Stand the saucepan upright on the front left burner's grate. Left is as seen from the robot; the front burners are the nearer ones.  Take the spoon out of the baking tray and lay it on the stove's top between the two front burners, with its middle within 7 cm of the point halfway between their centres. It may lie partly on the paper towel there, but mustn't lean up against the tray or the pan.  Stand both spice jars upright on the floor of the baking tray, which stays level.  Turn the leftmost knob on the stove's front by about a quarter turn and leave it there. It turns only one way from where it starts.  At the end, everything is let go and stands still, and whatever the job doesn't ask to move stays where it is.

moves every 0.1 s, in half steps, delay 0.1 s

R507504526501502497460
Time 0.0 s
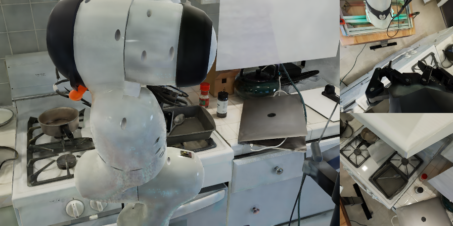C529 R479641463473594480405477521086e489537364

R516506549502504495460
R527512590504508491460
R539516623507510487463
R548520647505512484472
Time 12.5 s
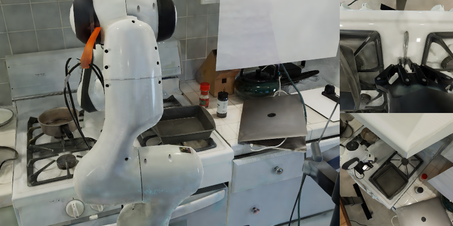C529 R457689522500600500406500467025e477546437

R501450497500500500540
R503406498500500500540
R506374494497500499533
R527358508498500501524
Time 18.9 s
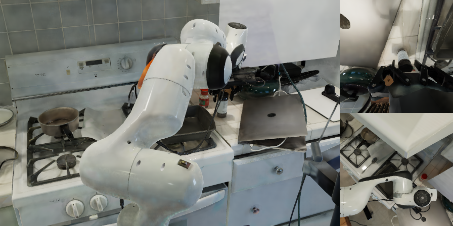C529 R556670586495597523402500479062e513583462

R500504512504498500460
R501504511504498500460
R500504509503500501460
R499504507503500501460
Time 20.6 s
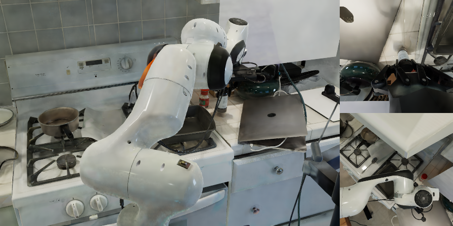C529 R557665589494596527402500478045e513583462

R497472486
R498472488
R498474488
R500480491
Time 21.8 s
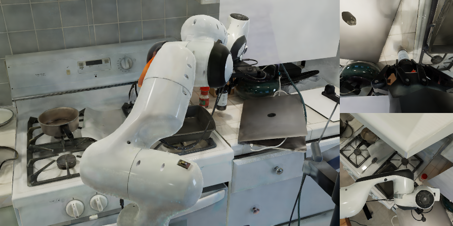C529 R556662587493597525402499478045e513581461

hold
hold
hold
hold
hold
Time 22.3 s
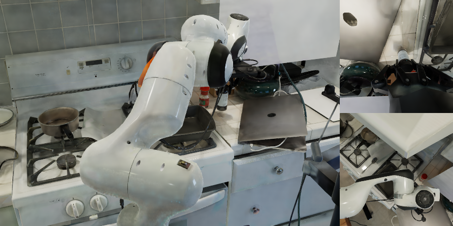C529 R556662587494597525402499478045e513581461

R499474503
R499448503
R483414491
R465388478
R426404450
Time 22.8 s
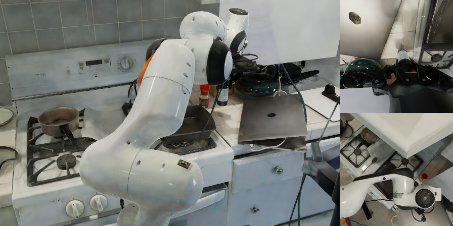C529 R556652588495596527402501479045e511576459

R392432425
R369470404494500501490
R359492395
R358504389
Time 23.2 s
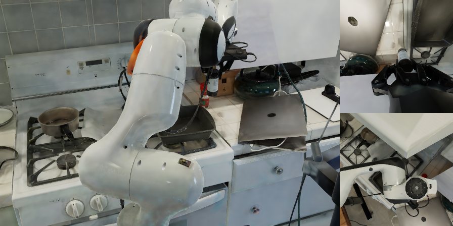C529 R542643582495596526402500479045e505563453

R362506387
R366504387
R370502389
R384524402
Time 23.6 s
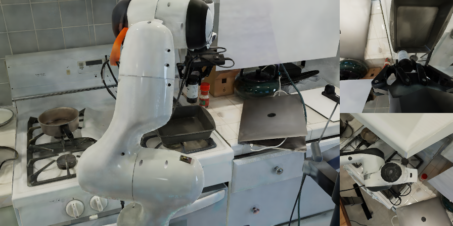C529 R521645569495597525402500479045e496550441

R398546415
R431574442
R463592466
R486582487
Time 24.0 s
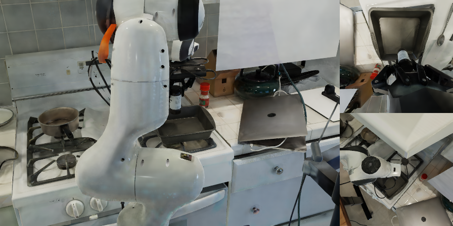C529 R506652556495597524402500479045e491543433

R499564503
R500546516
R499536523
R497524524
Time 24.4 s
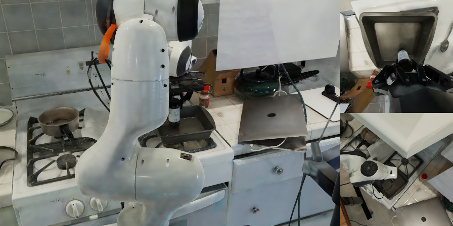C529 R505663553496597524402501479045e490544434

R497514524
R497506524504498503523
R497504523502498503523
R497504523502498503523
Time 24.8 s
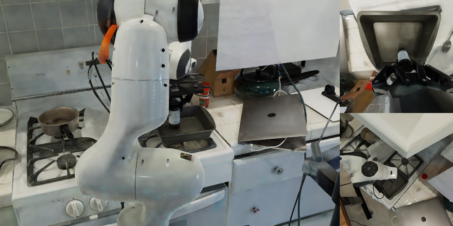C529 R505664553496597524402501479053e491545436

R498504522502498503515
R499504519502498503506
R502506515
R500506509
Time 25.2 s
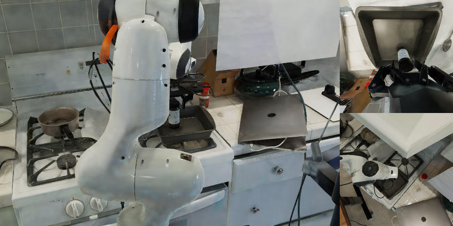C529 R505664555495597525402501479068e491545436

R500504504
hold
hold
R498496497
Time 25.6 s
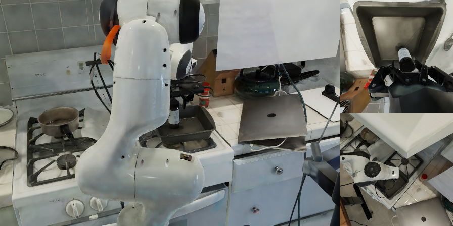C529 R505665556494597525402500478068e491546438

R498496497
R500498496
R500498496
R500498496
R500498496
R500498496
R500498496
R500498496
R500498496
R500498496
R500498496
R500498496
R500498496
R500498496
R500500496
R500500496
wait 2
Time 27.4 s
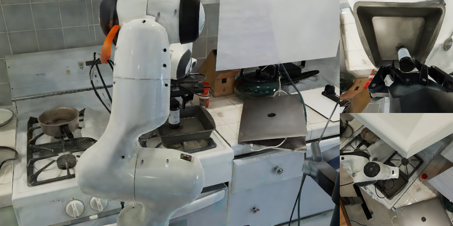C529 R505664556494597526402500478068e491546437

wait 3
R500474500
R500448500
R506412510502508499500
R513384520503514498500
